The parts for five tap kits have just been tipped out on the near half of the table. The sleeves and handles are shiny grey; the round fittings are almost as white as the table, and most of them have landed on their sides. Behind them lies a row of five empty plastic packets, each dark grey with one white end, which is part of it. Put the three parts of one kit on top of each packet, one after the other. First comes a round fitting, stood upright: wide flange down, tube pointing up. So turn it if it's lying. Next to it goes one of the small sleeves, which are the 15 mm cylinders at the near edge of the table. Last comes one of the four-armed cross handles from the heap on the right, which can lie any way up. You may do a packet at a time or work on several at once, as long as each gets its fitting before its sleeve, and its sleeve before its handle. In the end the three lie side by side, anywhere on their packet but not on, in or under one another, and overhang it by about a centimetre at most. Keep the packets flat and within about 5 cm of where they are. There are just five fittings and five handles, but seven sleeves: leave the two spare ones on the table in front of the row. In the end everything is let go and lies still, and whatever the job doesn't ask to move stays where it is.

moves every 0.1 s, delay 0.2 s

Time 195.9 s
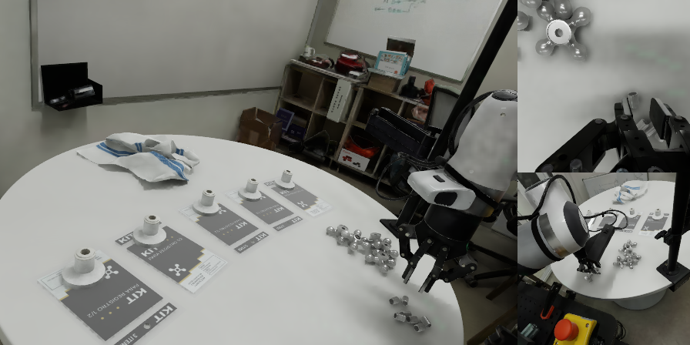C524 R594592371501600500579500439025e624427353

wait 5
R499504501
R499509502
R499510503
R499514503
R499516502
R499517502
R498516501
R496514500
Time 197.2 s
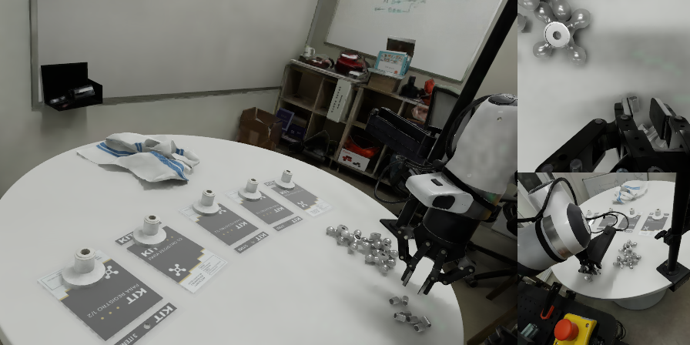C524 R595594372502600500580499440025e623429354

R496514499
R496512498
R497510498500502502500
R497508499500502502500
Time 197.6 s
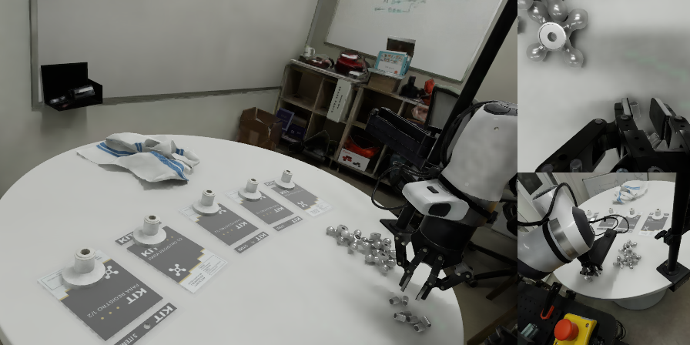C524 R595597371502600501580499440025e620431355

R497507499
R497506499
R497505499
R497505499
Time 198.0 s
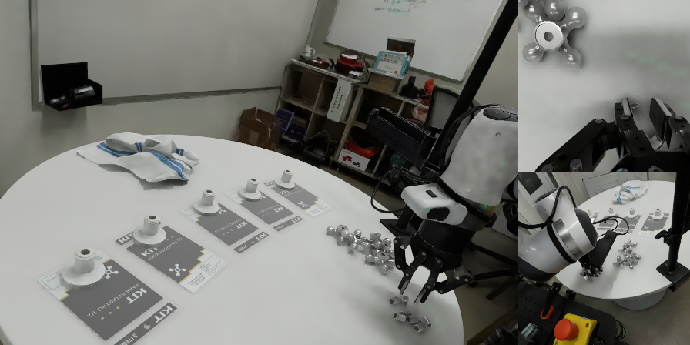C524 R595598371502600501580499439025e618433356

R497504499
R497504499
R498503499
R498502500
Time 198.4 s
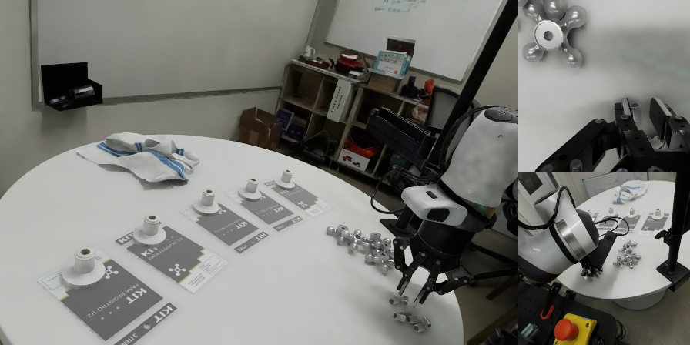C524 R595599371501600501579500439025e617434356

hold
hold
hold
hold
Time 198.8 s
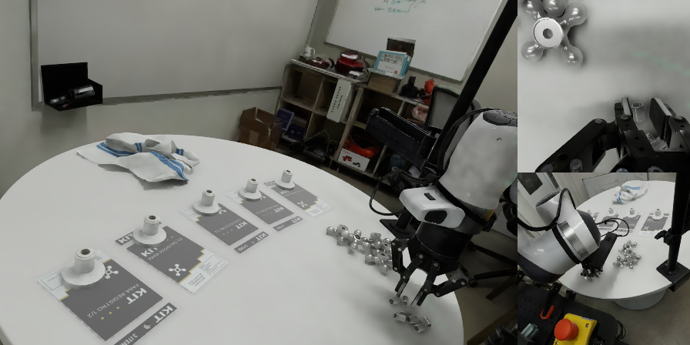C524 R594600371501600501579500438025e616435356

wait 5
R501499500500500500474
R501499500500500500474
R501499499500500500477
R501499499500500500486
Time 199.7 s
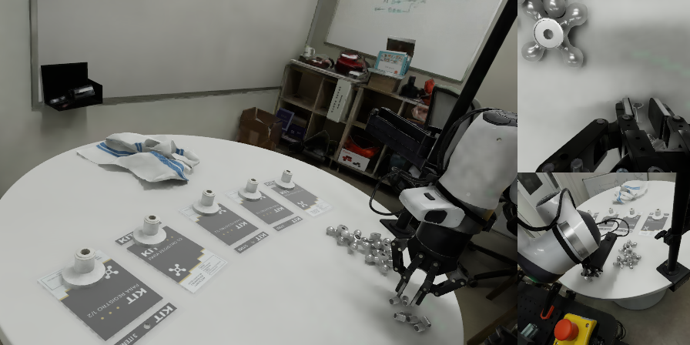C524 R594600371501600501579500438013e616435356

R501499500500500500490
R501499500500500500490
R501499499500500500490
hold
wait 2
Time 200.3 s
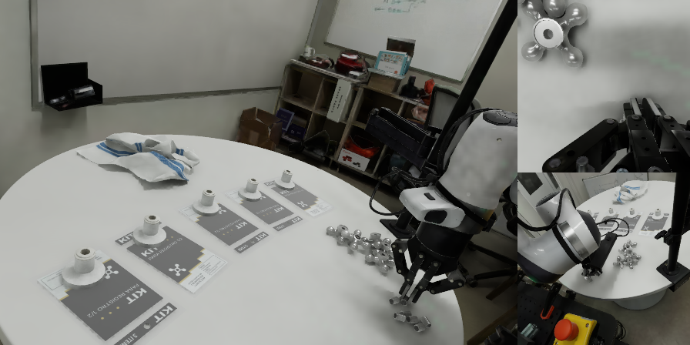C524 R594600371501600501579500439010e616435356

hold
R500490500
R500481501
R494469511499507501490
R489461521499513500490
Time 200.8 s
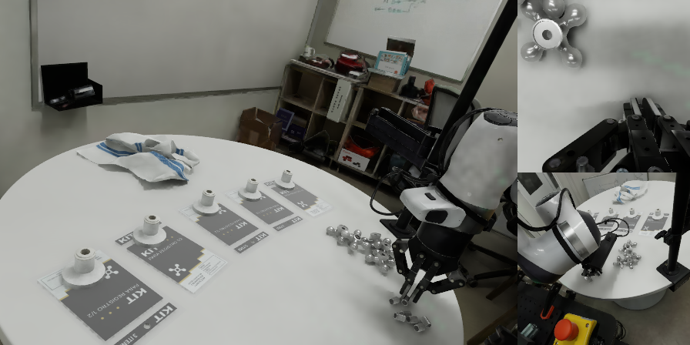C524 R594599371500600501578500438009e619433356

R484465537499523498490
R481471548499530497490
R475482555498536497490
R469491559497539498490
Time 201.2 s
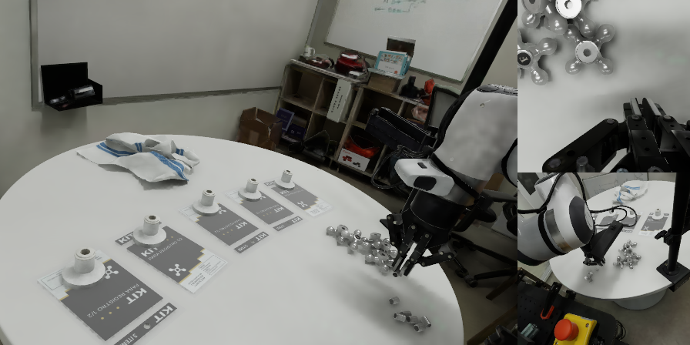C524 R589589383498600502562503422009e627427355

R463498563497541499490
R459504564497543500490e484528517
R457510564496544500490e478535519
R456514564495545500490
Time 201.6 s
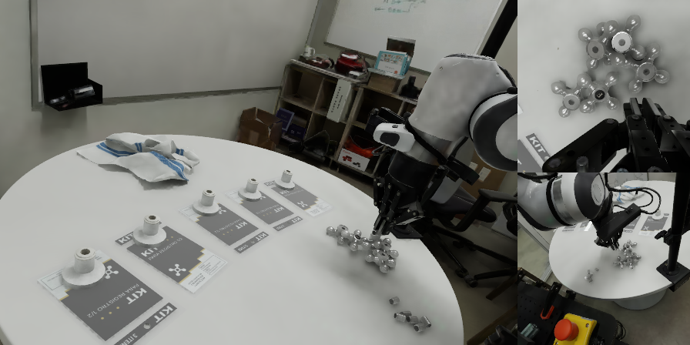C524 R580583402499600504527504404009e630428355

R454515564495544500490
R454516565496544500490
R456517565496544500490
R457518565496544500490
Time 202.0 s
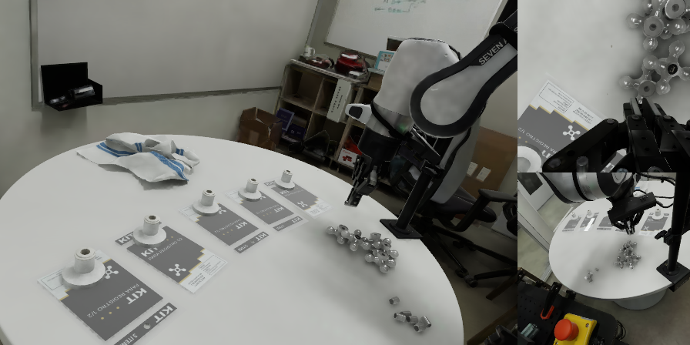C524 R569582423499600504482503402009e624436359

R458521563496542500490
R459524561496541500490
R465535546495532500490
R471544533495524500490
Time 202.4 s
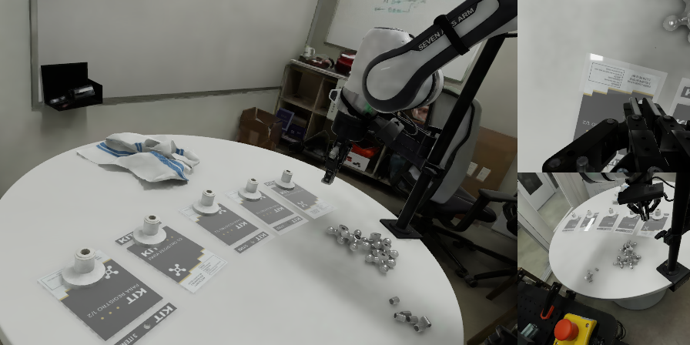C524 R559581442500600504442503419009e617448363

R479550517496515501490
R485550506496509501490
R489543499496505500490
R491534496496503500490
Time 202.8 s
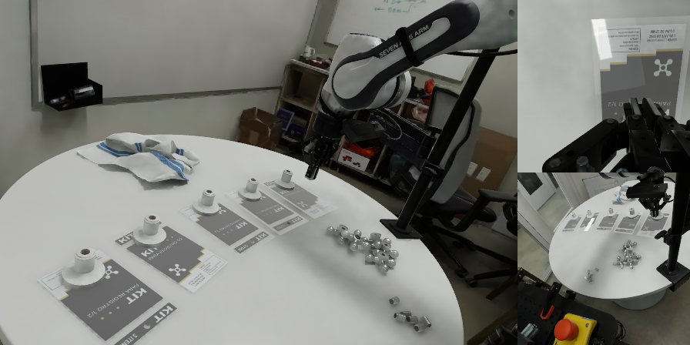C524 R554590452500600504427503431009e612463365

R491523494496501500490
R492516492495501500490
R493512491495501500490
R493511489495501499490
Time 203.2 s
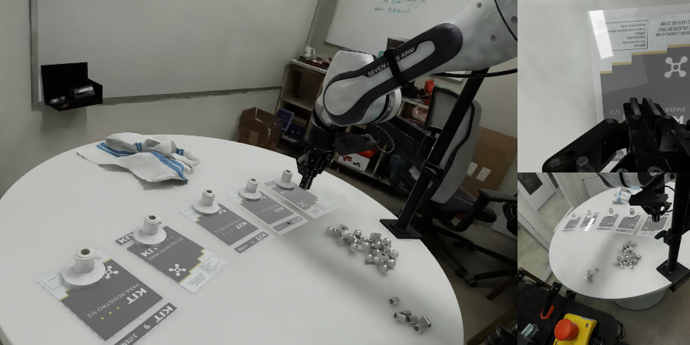C524 R553596453500600504426503432009e611470365

R493512488495501500490
R494512487495500500490
R495511489496500500490
R497508494
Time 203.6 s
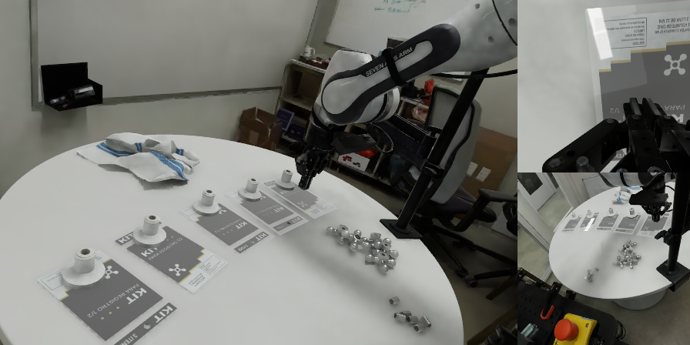C524 R553596452500600502426501433009e610472365

R499504498
hold
R502499501
R502498501
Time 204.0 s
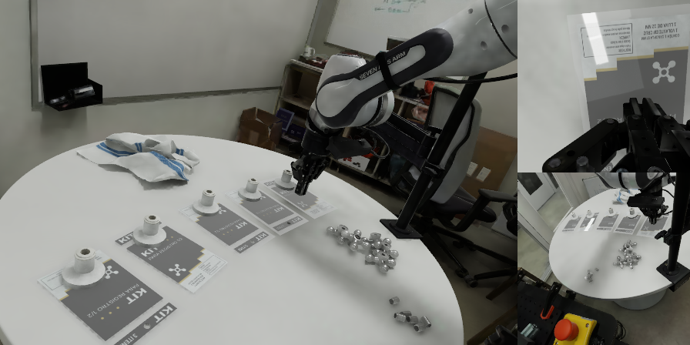C524 R551599450500600500425500433009e609474365

hold
hold
hold
hold
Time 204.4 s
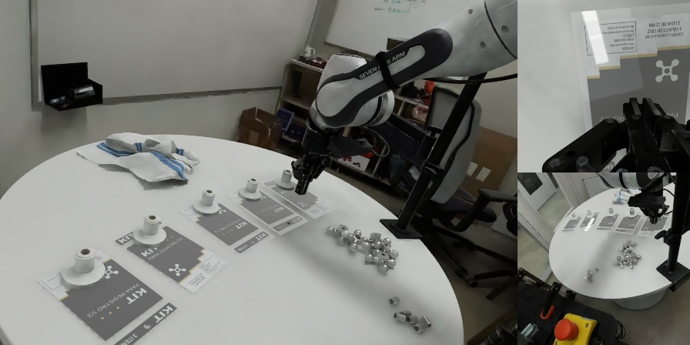C524 R552599451500600500426500433010e609474365

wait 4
R500499498
R499499498
R499499498500500500514
R499499498500500500510
R499499498500500500510
R499499498
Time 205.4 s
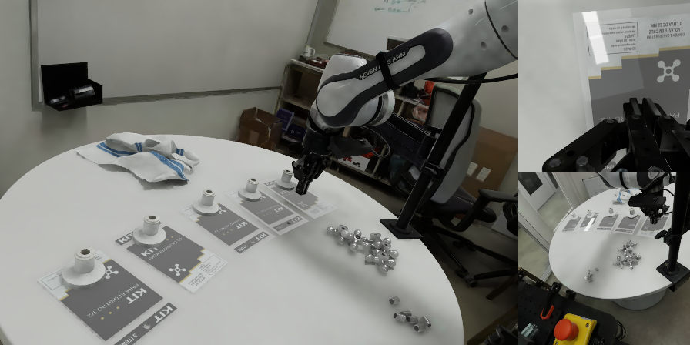C524 R552599451500600500426500433017e609474365

R499499498
hold
hold
hold
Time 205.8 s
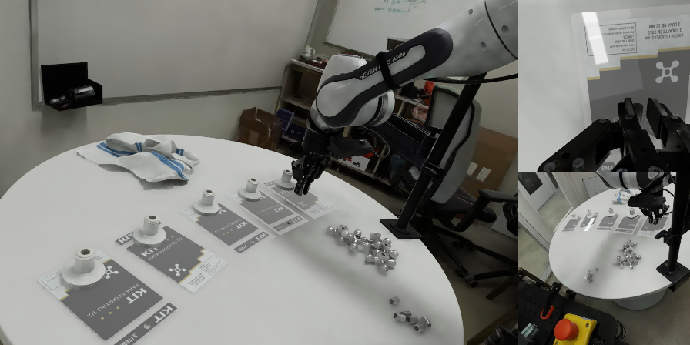C524 R552599451500600500426500433019e609474365

hold
hold
hold
R501487501
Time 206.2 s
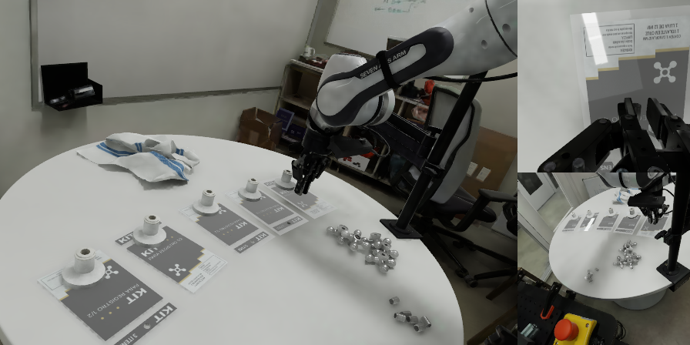C524 R552598450500600500426500433019e609473365

R501474500
R507464485
R514459468500502500500
R523468447500504500500
